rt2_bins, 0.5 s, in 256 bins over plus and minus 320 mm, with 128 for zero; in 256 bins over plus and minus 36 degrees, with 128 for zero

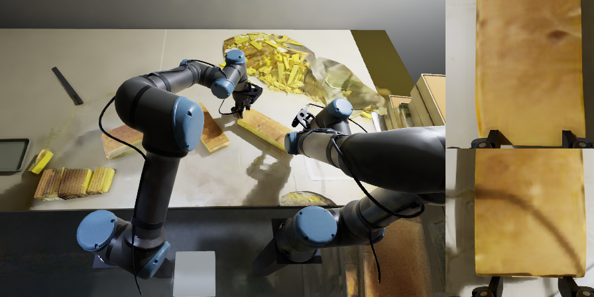R 392 -381 39, 15 21 -97, 80 -61 0, 58. L 555 -165 40, -15 -21 -97, -80 60 0, 58. Camera -187 -28 988, 51 -3 -86, -2 -100 2

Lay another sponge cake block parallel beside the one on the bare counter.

0 131 139 128 128 129 116 85 135 135 128 129 128 116 87
